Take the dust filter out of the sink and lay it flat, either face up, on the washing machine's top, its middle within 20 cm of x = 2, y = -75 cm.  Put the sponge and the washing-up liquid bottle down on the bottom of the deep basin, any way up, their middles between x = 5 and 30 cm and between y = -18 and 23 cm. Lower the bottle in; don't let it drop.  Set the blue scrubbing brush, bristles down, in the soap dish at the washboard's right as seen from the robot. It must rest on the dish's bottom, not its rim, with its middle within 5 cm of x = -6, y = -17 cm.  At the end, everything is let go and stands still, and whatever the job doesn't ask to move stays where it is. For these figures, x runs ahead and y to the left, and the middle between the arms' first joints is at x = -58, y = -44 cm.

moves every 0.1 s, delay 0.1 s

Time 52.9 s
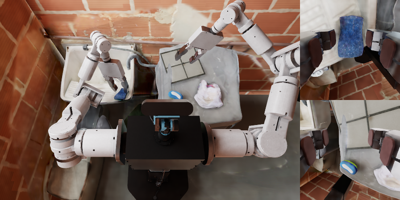C563 R553742450459591509591540506101e644664376 L443788418515598485592480467079e396732381

hold
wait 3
L500503499
L500506499500499500500
L500507499
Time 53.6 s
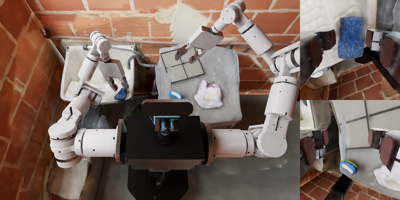C563 R553742450459591509591540506101e644664376 L443789418516598485592480467079e396733380

L500505499500499501500
L500505499
L500505499
L500504499
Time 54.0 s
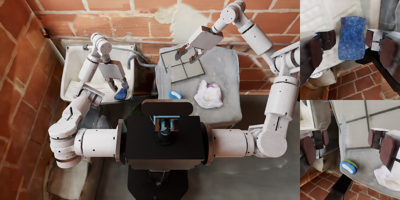C563 R553742450459591509591540506101e644664376 L443791418515598485593481468079e396734380

L500503500
L500503500500499501500
L500503499
L500503499
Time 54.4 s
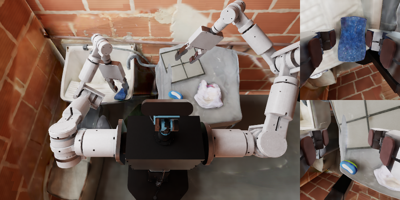C563 R553742450459591509591540506101e644664376 L443792418514598485593482469079e396735379

L500503500
L500503500
L500503499
L500502499
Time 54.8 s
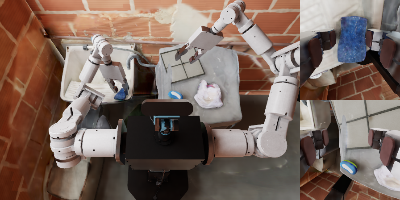C563 R553742450459591509591540506101e644664376 L443793417514598485593482469079e396736379

L500502500
L501502500
L501503499500499500500
L500503499
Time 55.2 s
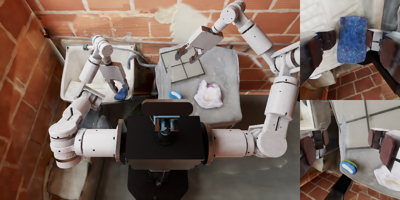C563 R553742450459591509591540506101e644664376 L444794417514598486593482469079e396737378

L500503500
hold
hold
hold
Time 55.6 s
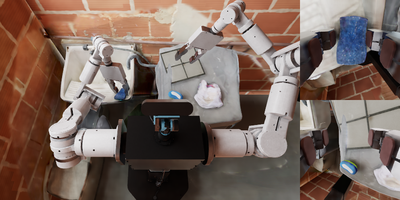C563 R553742450459591509591540506101e644664376 L444795417515598486594482470079e396737378

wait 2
L500500500500500501463
L500500500500500501463
hold
L500500499500500500518
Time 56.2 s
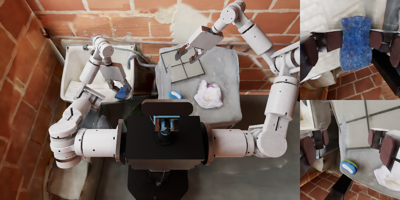C563 R553742450459591509591540506101e644664376 L443795417514598486594482470038e396737378

hold
L500500500500500500507
hold
hold
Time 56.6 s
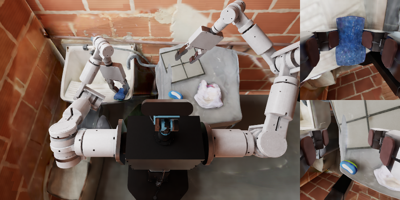C563 R553742450459591509591540506101e644664376 L443795417514598486594483470042e396737378

L500500500500500500506
hold
L500500500500500500508
hold
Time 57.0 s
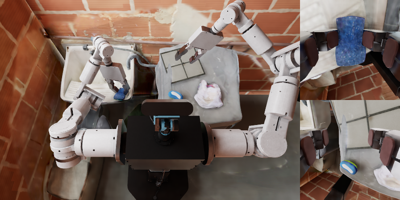C563 R553742450459591509591540506101e644664376 L443795417514598486594483470044e396737378

hold
hold
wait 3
L500494500
L500488500
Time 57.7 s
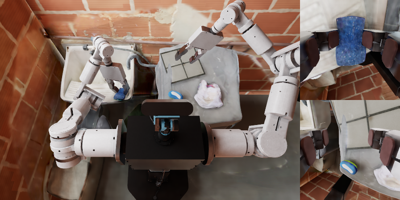C563 R553742450459591509591540506101e644664376 L443795417513598486594483470043e396737378

L500485501
L501485501
L500485500
L500486500
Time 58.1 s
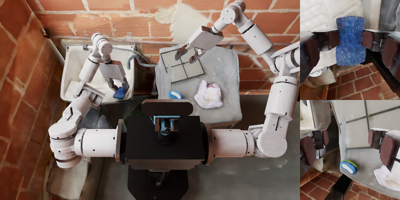C563 R553742450459591509591540506101e644664376 L443789417513598486594483470043e397734380

L500492501
L501498501
hold
hold
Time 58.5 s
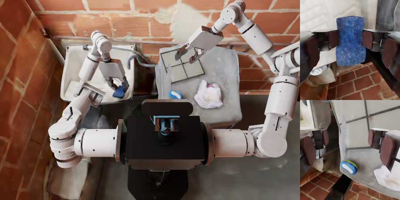C563 R553742450459591509591540506101e644664376 L443787417514598486594483470043e395732381

L494501506501499499500e494499499
L479504522503498498500e478497498
L455507543506497497500e459493495
L429507560511495497500e443489489
L405502570515494498500e433485483
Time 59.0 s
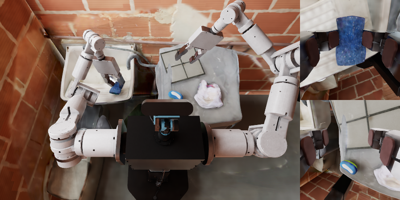C563 R553742450459591509591540506101e644664376 L432789430518598493594481470043e385730379

L384495572517494501500e431480478
L372486565518494504500e436476474
L375479553517494505500e444477473
L395478536513495506500e458480476
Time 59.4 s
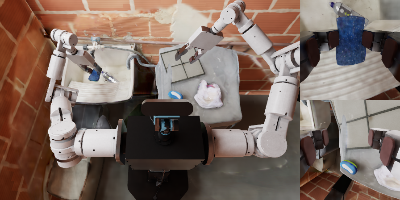C563 R553742450459591509591540506101e644664376 L379784462515596523596491474043e358722370

L433484519508497504500e475487484
L472493505503499502500e490496493
L495499501
hold
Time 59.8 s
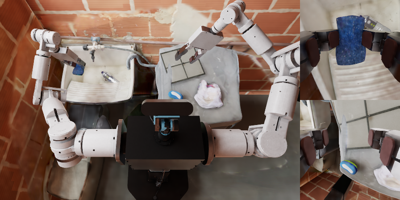C563 R553742450459591509591540506101e644664376 L361780467510595530597497476043e350717365

hold
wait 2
L503505502500502500500e501500501
L511518509499507501500e504500504
L520535516499513503500e509499509
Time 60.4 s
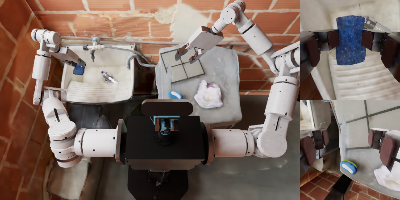C563 R553742450459591509591540506101e644664376 L363783468511595529596498471043e351717366

L525551520499518505500e514500512
L526563521499522507500e518499515
L521570520499524509500e521497517
L512570519499524511500e523497518
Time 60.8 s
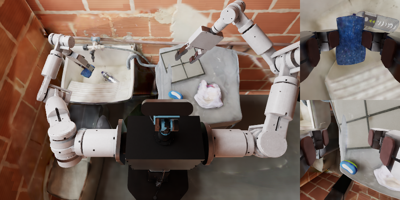C563 R553742450459591509591540506101e644664376 L372804476511596526584505446043e356717370

L501565517500523512500e524497517
L493556515501521512500e521498514
L487545513502518512500e518498511
L487531511502514510500e514499508
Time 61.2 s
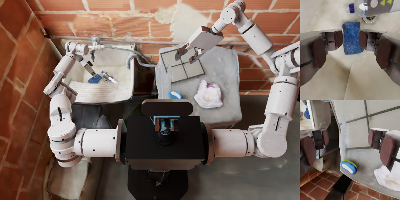C563 R553742450459591509591540506101e644664376 L372830484502597524560518422043e365716376

L500500500500500500500
L500500500500500500500
L496505504501504502500
L497505500
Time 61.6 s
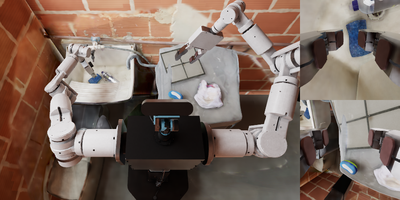C563 R553742450459591509591540506101e644664376 L369833486500597526553522418042e366715378

hold
hold
hold
hold
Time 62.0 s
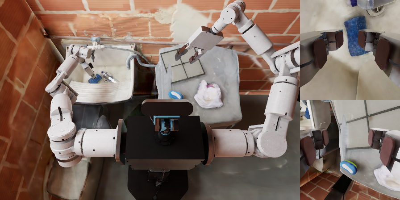C563 R553742450459591509591540506101e644664376 L369835486499597525552522418043e367716378

L501502498500496497540
L501504497500493494540
L500504498500494494527
L499504498500494494513
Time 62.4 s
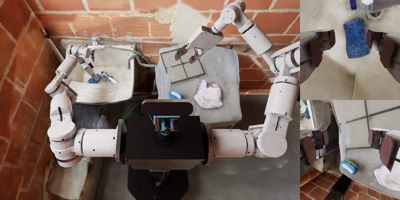C563 R553742450459591509591540506101e644664376 L371835486504597526559519421090e366717377

L499503498500494494500e500507497
L499503497499494495500e500508498
L501504497499495496500
L502503498500496496500
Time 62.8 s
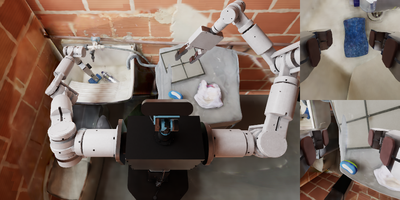C563 R553742450459591509591540506101e644664376 L369837485508596526566514426096e366718376

L500502499500496496500
L498503498500496496500
L499502499500496497500
L500502498500497497500
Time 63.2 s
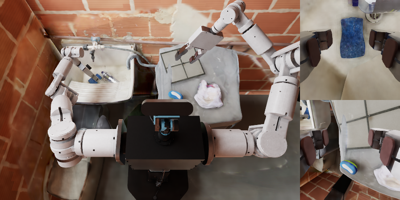C563 R553742450459591509591540506101e644664376 L370838484512596526571510430096e365719375

L500502498500497497500
L499503498500496497500
L500502499500496497500
L499502498500497497500
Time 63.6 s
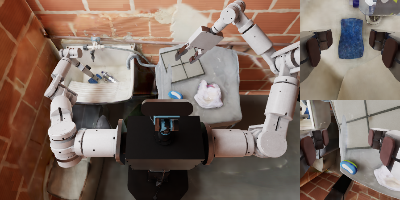C563 R553742450459591509591540506101e644664376 L371839483515595527575507434096e363720374

L500502499500497497500
L499503498499496497500
L500502498500496496500
L500501499500498497500
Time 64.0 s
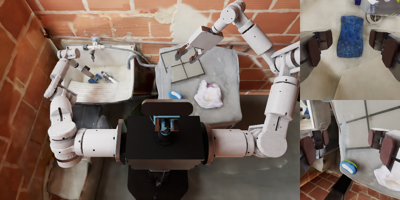C563 R553742450459591509591540506101e644664376 L371840482519594528578503438096e363721374

Le503501501
hold
hold
hold
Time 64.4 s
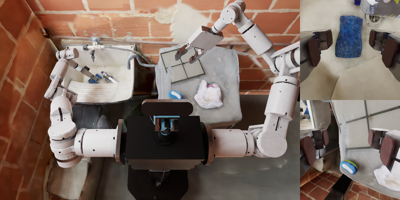C563 R553742450459591509591540506101e644664376 L370840482520594528579502439096e363721374

hold
hold
L500503501
L500506502
L502506502
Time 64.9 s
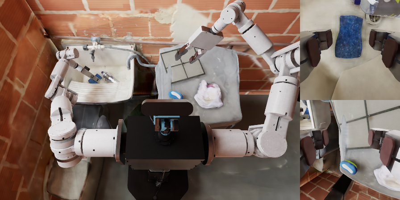C563 R553742450459591509591540506101e644664376 L370841482520594527579502438096e364721374

L502505502
L501505502
L501505501
L502504501e503502501
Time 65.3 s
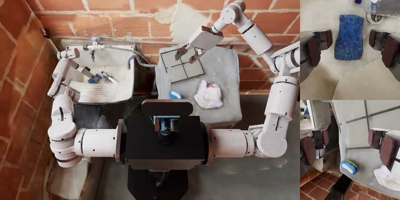C563 R553742450459591509591540506101e644664376 L371843483520594527579501438096e367720376

L501504501
L502503501
L501503501e502500501
L500503501e502500501
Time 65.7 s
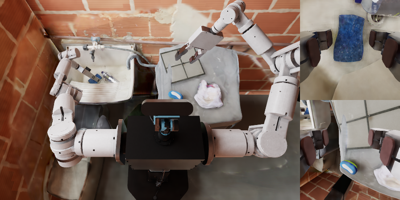C563 R553742450459591509591540506101e644664376 L371845483520594528579502438096e371719378

L501502501e502500501
L502502501e501500500
L502502501e500500500
L501502501e500500500
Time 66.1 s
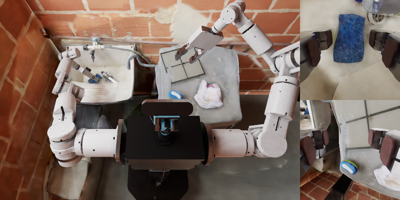C563 R553742450459591509591540506101e644664376 L371846484520594528579502439095e373718380

L501502501e501500501
L500503500
L500503500
L500503501
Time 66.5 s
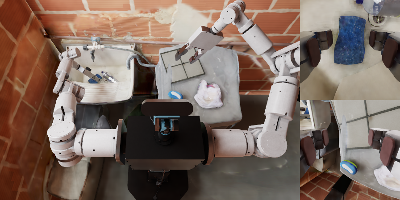C563 R553742450459591509591540506101e644664376 L371846485519594528579502439094e374717380

L501503501
L506503500
L504500499
L508500499
L502500499
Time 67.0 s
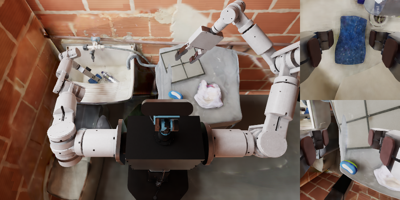C563 R553742450459591509591540506101e644664376 L371846485519594529579503439094e374717380

hold
hold
L500500500500500500460
L500501500500500500460
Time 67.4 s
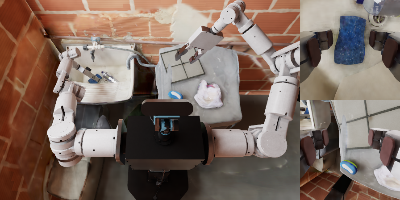C563 R553742450459591509591540506101e644664376 L371846485519594528579502439059e375717380

L500500500500500500495
L500500499500500500491
L500500500500500500510
hold
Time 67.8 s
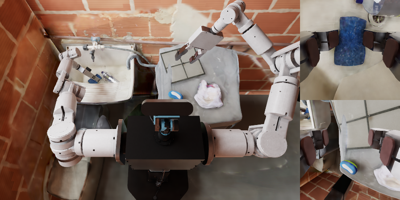C563 R553742450459591509591540506101e644664376 L371846484519594528579502438046e375717380

hold
hold
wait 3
L500494500
L500488500
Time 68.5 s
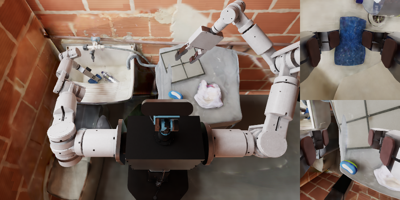C563 R553742450459591509591540506101e644664376 L371846484520594528579502438045e374717380

L500485500
L500487500
L499493501e475523482
L499498500e479522484
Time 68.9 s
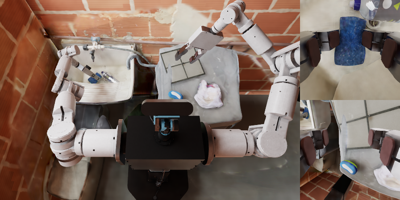C563 R553742450459591509591540506101e644664376 L373840485520594528579501438045e372717379

L497504496
L497502498
hold
hold
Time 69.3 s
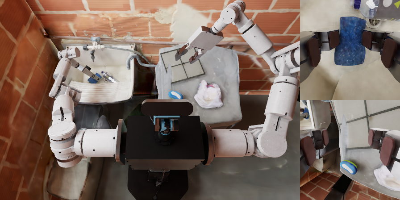C563 R553742450459591509591540506101e644664376 L372841484520594528579502438045e368722376

hold
hold
L500504501e505498503
L500512503e515494509
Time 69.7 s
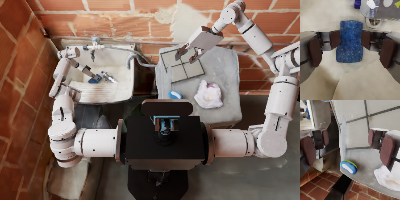C563 R553742450459591509591540506101e644664376 L371842484519594528579502439044e369721376

L501519501e521491513
L503515500e515494508
L501507499e508497504
L500502499
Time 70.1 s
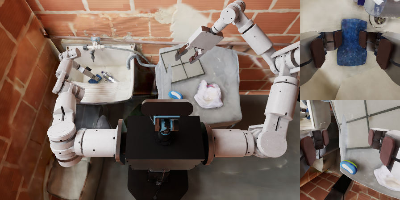C563 R553742450459591509591540506101e644664376 L371846485519594529579503439045e374718380

L505502497e506502502
L501500498
hold
hold
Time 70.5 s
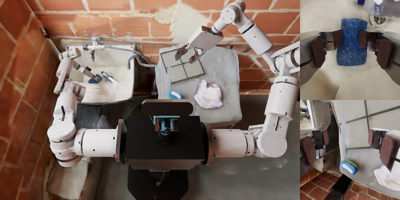C563 R553742450459591509591540506101e644664376 L371846485519594529579503439045e375718380

hold
L500500500500500500540
L500500500500500500540
L500500499500500500537
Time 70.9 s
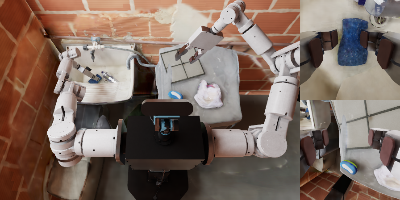C563 R553742450459591509591540506101e644664376 L370846486519594529579503439067e375718380

L501501499500500500524
L501501499500500500513
L500500500
L500500500
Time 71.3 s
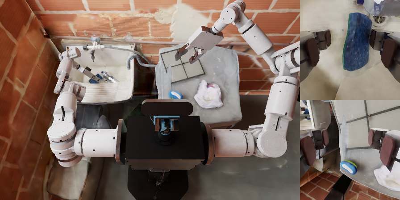C563 R553742450459591509591540506101e644664376 L371846485519594529579503438102e375718380

L501506500
L502505501
L506509502
L506506501
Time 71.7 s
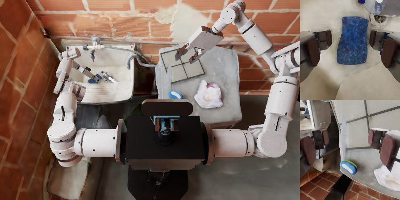C563 R553742450459591509591540506101e644664376 L370846485519594529579503439099e375718380

L509511503
L504507502
L517514506
L520511503
